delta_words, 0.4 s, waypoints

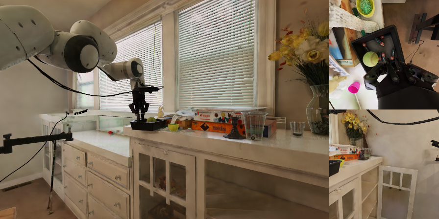R -144 83 951, 7 100 -1, -73 4 -69, 27. Camera 152, 0 4 100, 100 1 0

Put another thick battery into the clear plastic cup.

R left 4 down 48 near 6 tipnear 3 tipleft 2 close 1
